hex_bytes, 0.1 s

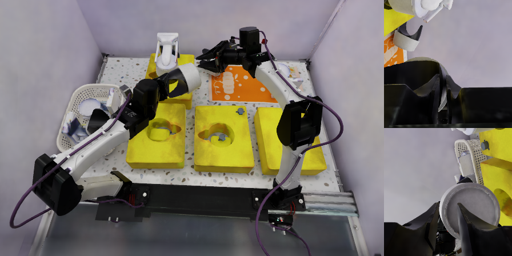R 29 607 614, -86 34 38, 23 92 -31, 28. L -104 609 537, 3 29 96, -22 -93 29, 9. Camera 893, -1 88 47, 100 1 0

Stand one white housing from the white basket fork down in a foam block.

7EC7DD7F97EB80E83AAF37FA7FC7FE800800800FFF
